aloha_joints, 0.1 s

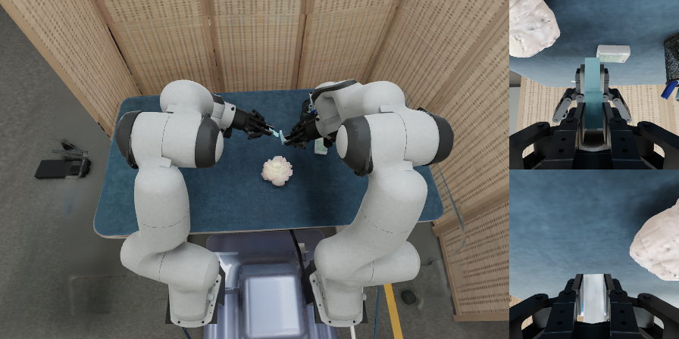R joints -2 19 3 -130 70 129 -4, 519 -101 113, 8 74 -67, -100 10 0, 18. L joints -17 24 10 -120 -78 109 -84, 529 -19 170, -8 -90 -44, 100 -9 0, 16. Camera -148 20 1126, 46 1 -89, 0 -100 -2
[-0.289, 0.417, 0.167, -2.095, -1.369, 1.901, -1.465, 0.19, -0.030, 0.327, 0.052, -2.276, 1.217, 2.257, -0.077, 0.21]

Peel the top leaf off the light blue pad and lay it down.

[-0.283, 0.421, 0.167, -2.093, -1.369, 1.891, -1.460, 0.19, -0.030, 0.327, 0.052, -2.276, 1.217, 2.257, -0.077, 0.00]
